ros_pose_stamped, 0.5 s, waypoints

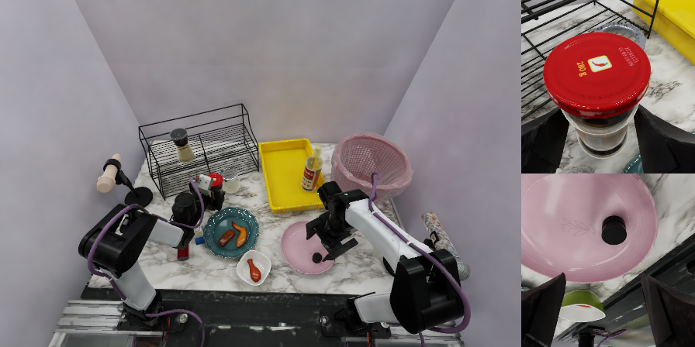R 201 -208 92, 0 0 -100, -86 -51 0, 81. L 418 165 95, 94 -32 -13, -32 -95 -1, 65. Camera -104 -24 846, 63 1 -78, 2 -100 0
right_pose: {position: {x: 0.2014, y: -0.2084, z: 0.0919}, orientation: {x: -0.869, y: 0.494, z: 0.002, w: 0.000}}
right_gripper: {position: 0.0813}
left_pose: {position: {x: 0.4180, y: 0.1651, z: 0.0953}, orientation: {x: 0.741, y: -0.127, z: 0.651, w: 0.103}}
left_gripper: {position: 0.0646}

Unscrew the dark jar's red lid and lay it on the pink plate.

right_pose: {position: {x: 0.2488, y: -0.1536, z: 0.1530}, orientation: {x: -0.854, y: 0.510, z: -0.001, w: 0.101}}
left_pose: {position: {x: 0.3889, y: 0.1222, z: 0.1701}, orientation: {x: 0.676, y: -0.235, z: 0.696, w: 0.057}}
left_gripper: {position: 0.0243}
